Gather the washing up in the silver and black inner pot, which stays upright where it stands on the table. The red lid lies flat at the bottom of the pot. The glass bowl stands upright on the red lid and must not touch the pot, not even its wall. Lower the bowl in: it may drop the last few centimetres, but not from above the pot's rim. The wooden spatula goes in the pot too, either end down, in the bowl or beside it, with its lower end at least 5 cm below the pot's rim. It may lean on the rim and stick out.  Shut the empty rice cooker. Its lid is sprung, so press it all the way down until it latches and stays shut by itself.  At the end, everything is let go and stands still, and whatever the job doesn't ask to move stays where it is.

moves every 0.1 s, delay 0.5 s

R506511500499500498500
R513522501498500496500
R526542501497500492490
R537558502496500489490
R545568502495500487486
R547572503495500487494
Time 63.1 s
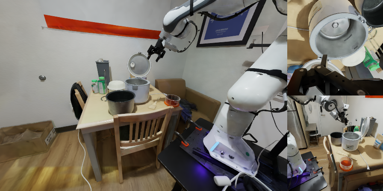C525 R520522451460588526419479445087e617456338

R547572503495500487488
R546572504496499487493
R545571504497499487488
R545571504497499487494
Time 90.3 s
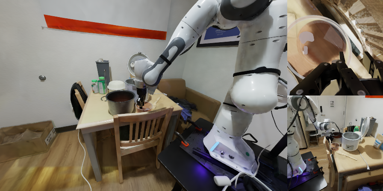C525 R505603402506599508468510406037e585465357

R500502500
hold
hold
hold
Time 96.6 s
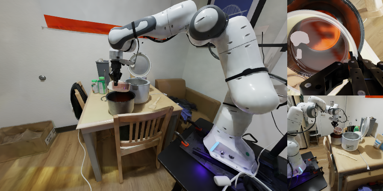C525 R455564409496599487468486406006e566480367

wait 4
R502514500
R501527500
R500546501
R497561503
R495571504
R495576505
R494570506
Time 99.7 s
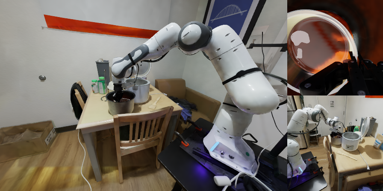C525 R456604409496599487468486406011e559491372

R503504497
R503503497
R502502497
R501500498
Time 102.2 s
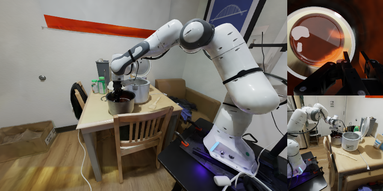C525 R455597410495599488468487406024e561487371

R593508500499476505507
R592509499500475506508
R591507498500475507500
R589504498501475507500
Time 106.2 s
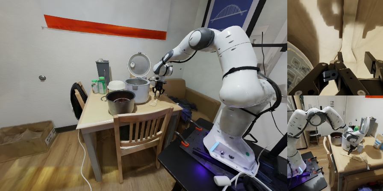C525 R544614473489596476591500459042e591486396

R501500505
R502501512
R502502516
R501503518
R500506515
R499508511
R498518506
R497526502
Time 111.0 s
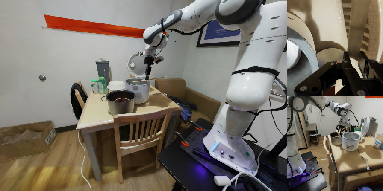C525 R508553431494595470500470404023e591465365

R446509479492554474490
R446512479492554474490
R449513481492550475490
R452512482493546477490
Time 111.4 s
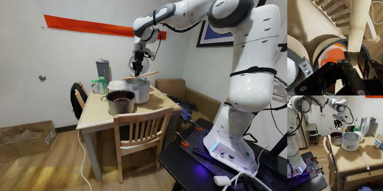C525 R491549422496594467452469418023e584469366

R464508488494535481490
R475504492495526486490
R488499496497516490490
R497495499497509494490
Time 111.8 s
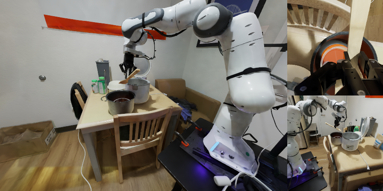C525 R474552414498593462411481458023e572477371

R502493499498505496490
R505492498498503497490
R506493496498502497490
R506494495497501497490
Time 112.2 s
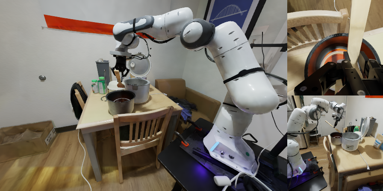C525 R462557410499591459400496492023e563487373

R505495496498501497490
R503497498
hold
hold
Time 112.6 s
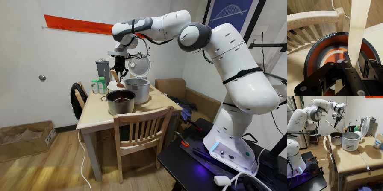C525 R460557411499591459400498497023e561489374

hold
hold
hold
hold
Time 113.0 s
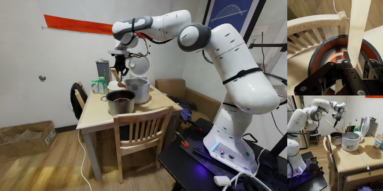C525 R462555410501590457400500498023e561489374

hold
R500514500
R500529500
R500550500
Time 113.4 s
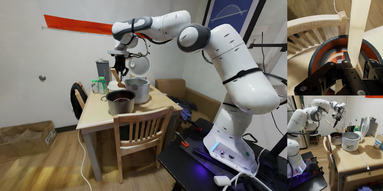C525 R462556410501590457400501498023e560490374

R500567500
R500576500
R501579499501498502490
R502572499501498503490
R502565499501498503490
R502547499501498503490
R501533500501498503490
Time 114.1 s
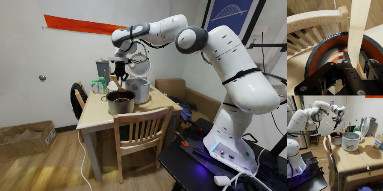C525 R462568410502590456400502500023e559492375

R500522500502498503490
R499516500502498503490
R500510500502498503490
R500507499501498503490
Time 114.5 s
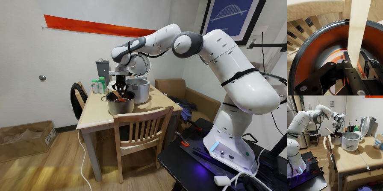C525 R462590410503590456400503500023e557497376

R500505500501498503490
R500504500501498503490
R500503500502498503490
R500503500502498503490
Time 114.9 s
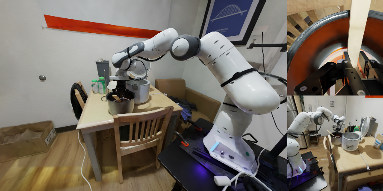C525 R462597410503590456400503500023e555499377

R501503499501499503490
R502500498
R503497498500500501518
R503495498500500500518
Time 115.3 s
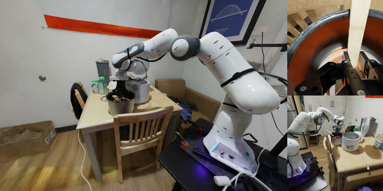C525 R462598410503590456400503499023e555499377

R502495498500500500518
R501497499500500500511
hold
hold
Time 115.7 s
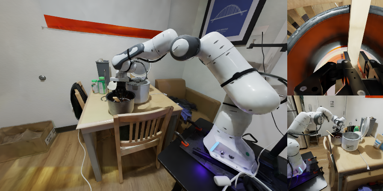C525 R461600410501590457400500498023e555499377

R499502500
R499502501
R498501501
R498501501
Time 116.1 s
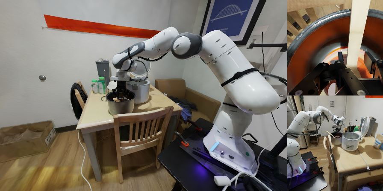C525 R462598409501590457400500498041e556497376

R498501501
R498501501
R498501501
R498501501
R498501501
R498501501
R498501501
R498487501
R498472501
R500447501
R504425499
R517417510502502502500
R529418524504503505500
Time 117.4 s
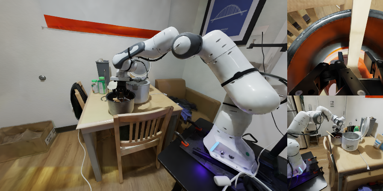C525 R462598409501590457400500498041e556497376

R547433540507505509491
R561448549509505512491
R568460554511505515488
R569466552511505517495
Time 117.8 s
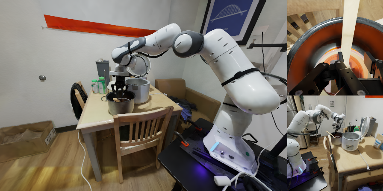C525 R459583411498591458400496497041e559493375

R568467549511505518491
R567467547511505519495
R565466546512505519491
R564466547512505520495
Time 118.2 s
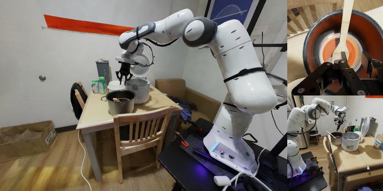C525 R467565425486593466401486501031e568483374

R562465547512505520490
R560465548512505520494
R558466549513505519490
R556466550513505519494
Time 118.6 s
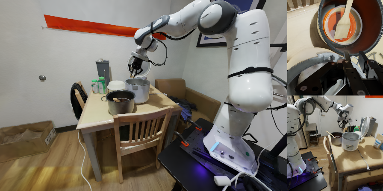C525 R483555446467592479406467503021e583471371

R552466552513505519491
R549465555513504519494
R545465559513504520495
R540464563513504520500
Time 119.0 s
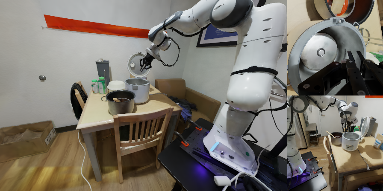C525 R502543467445583494416445503010e595465368

R534463569513504520500
R528464573512503520500
R522465576512502521500
R518466579512501521500
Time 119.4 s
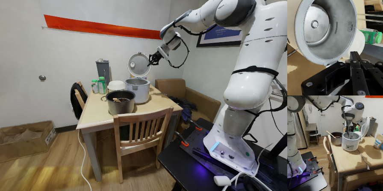C525 R515534483431572506428431500000e600464368

R499478573511500517500
R481488566509499514500
R468497546505498509500
R465501530503497505500
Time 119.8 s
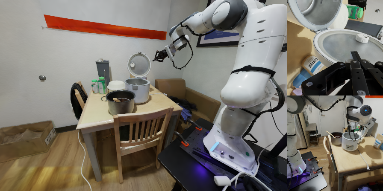C525 R527523503419554520443418494000e603466374

R475499517502497503500
R486495510502498502500
R494493506
R497492503
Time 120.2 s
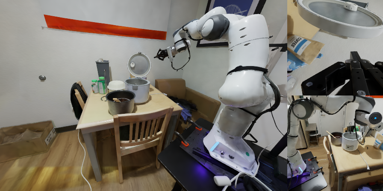C525 R530517523412538528457410488000e602474387

R497494501
R498495501
R498497500
R498499500
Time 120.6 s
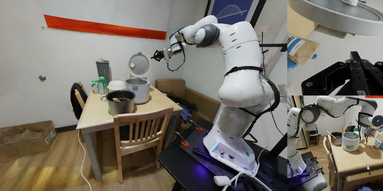C525 R523519528410535527460410485000e599481393

hold
hold
R499499498
R500499498
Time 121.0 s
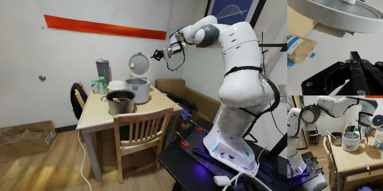C525 R523518529410534527460410484000e599481394

R500499498
hold
hold
hold
